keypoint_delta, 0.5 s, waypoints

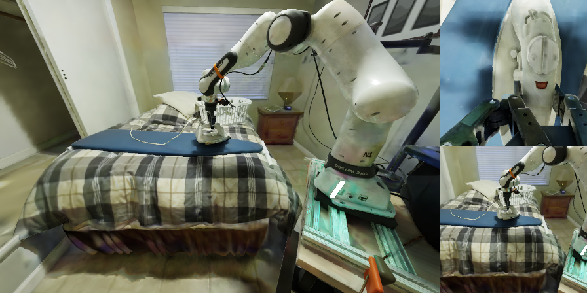R -58 320 916, 1 100 1, 32 1 -95, 35. Camera 571, 0 46 89, 100 0 0

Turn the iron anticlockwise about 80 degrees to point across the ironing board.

R502500500498500456497499540
